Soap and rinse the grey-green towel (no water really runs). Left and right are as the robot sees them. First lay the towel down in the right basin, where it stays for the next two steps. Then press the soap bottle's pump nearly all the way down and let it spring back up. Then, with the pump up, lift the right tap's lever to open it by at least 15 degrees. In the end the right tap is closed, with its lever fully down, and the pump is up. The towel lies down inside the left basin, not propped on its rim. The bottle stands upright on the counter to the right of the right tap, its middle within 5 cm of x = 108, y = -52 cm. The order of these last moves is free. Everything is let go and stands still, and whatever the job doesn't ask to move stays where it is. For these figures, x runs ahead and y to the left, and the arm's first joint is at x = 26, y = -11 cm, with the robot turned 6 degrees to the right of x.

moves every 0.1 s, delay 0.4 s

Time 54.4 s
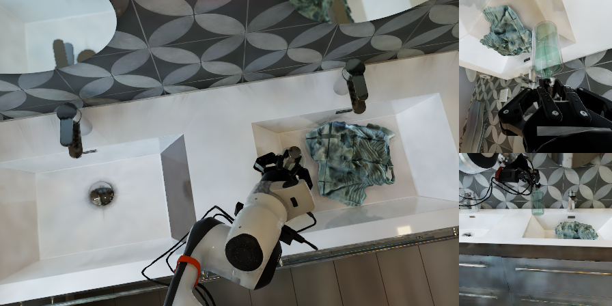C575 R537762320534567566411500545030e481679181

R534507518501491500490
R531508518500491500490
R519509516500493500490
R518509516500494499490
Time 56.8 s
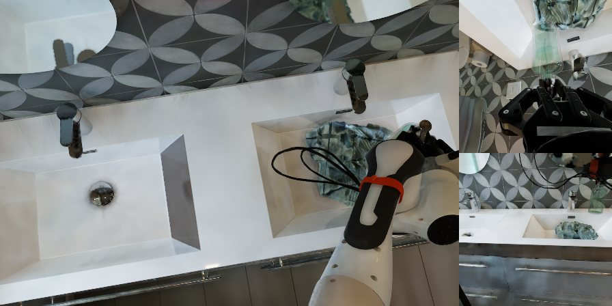C575 R611761338518567572403500524030e525683213

R492518565
R486518565
R483518565
R482518564
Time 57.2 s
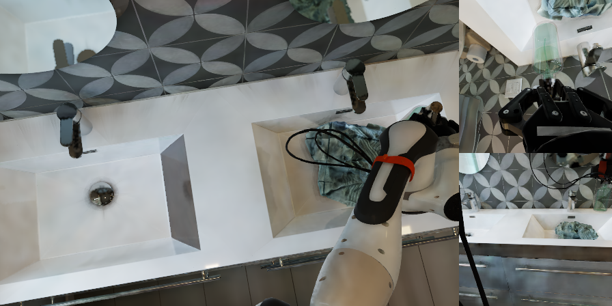C575 R618762350517566573402501521030e530690223

R482518563
R483519561
R483521557
R484521549
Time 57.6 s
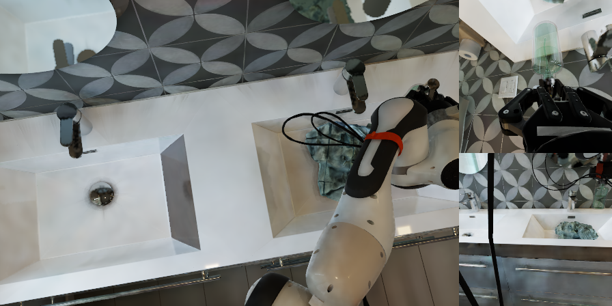C575 R617763365516566573402501521030e531699233

R485525539
R486528531
R487526523
R487527517
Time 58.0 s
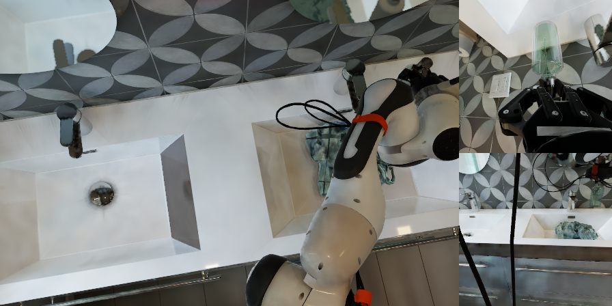C575 R615764378516567573402500521030e533708241

R487526513
R487525511
R488522509
R488522509
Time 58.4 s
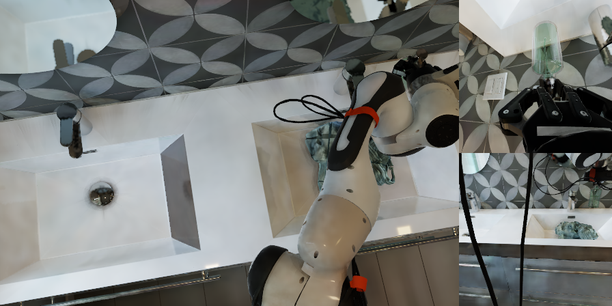C575 R615768385516566573402501521030e534715245

R488522509
R488523509
R487524509
R487521510
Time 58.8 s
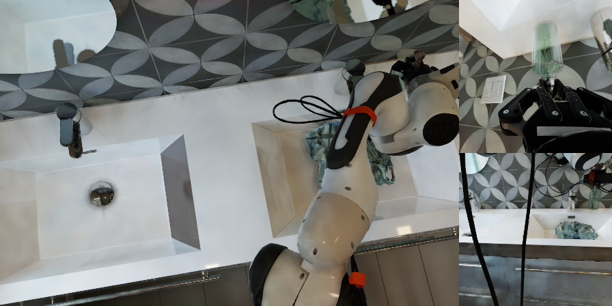C575 R614771385516567572402501521030e534718247

R487518510
R487515510
R487514510
R487513510
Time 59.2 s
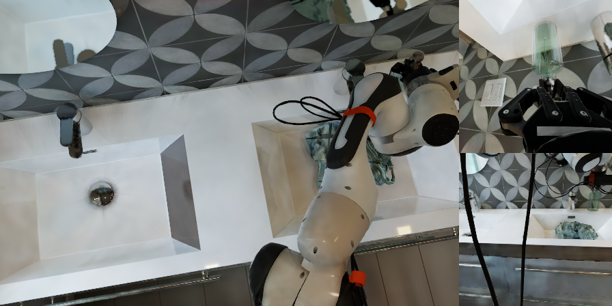C575 R615773385516568571402501521030e534718247

R487514510
R488512509
R491509507
R495504504
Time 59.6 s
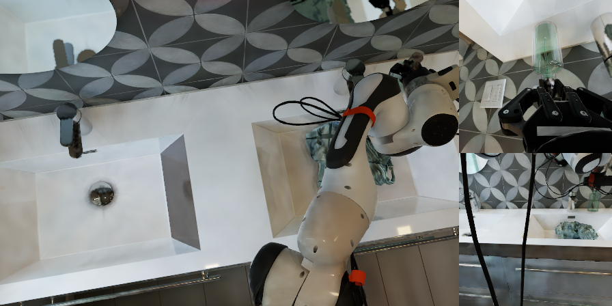C575 R614774385516568571402501521030e534719247

R497504501
R498504499
R499504498
R499504498
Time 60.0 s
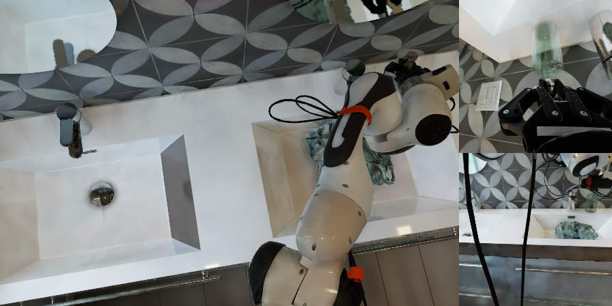C575 R612776387515567573402500521030e534720248

R499504498
R499504498
R499504498
R499504498
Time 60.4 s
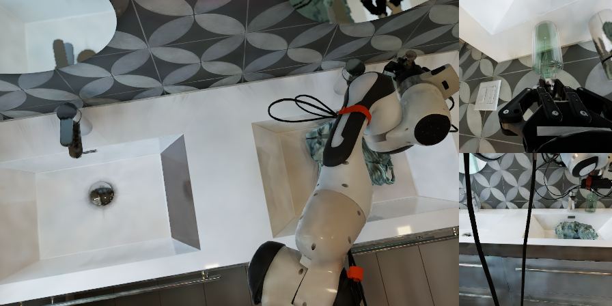C575 R612776388515567573402500520030e534720248

R499504498
R499504498
R499504498
R499504498499500500540
R499504498499500500540
R499504498499500500540
R500502499500500500540
R501498499500500500540
R502496499501500500531
R502496499501500500522
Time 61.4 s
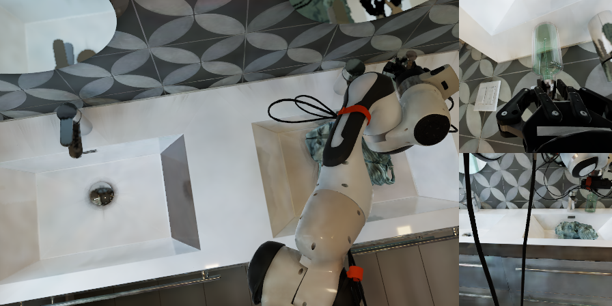C575 R611777388515567573402500520043e534721248

R502496499501500500513
R502496499
R501496499
R500497500
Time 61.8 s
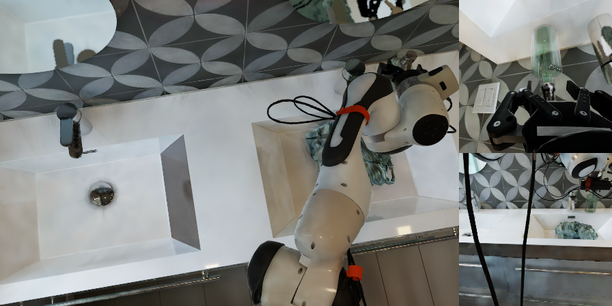C575 R611778388515567572402500520080e534721248

R499497500
hold
hold
hold
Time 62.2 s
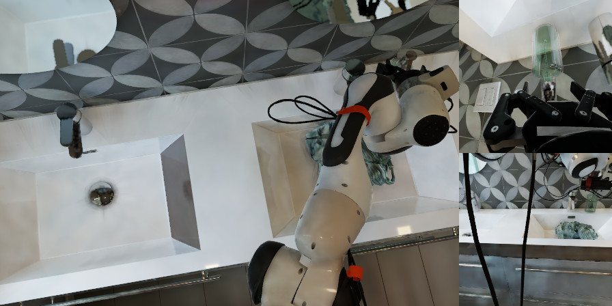C575 R612778387515567573402500520088e534721248

hold
R497492489
R495481478
R493472468
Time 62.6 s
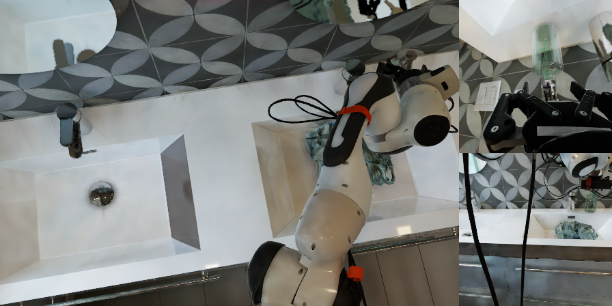C575 R612777387515567573402500520088e534720248

R490466461
R486466457
R484468455
R485477451496500501500
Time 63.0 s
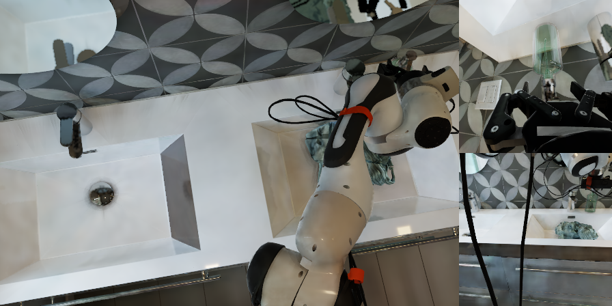C575 R612775386515566573402500520088e533717246

R488485447494500501500
R493498443489498501500
R496509440484497501500
R498517440481496501500
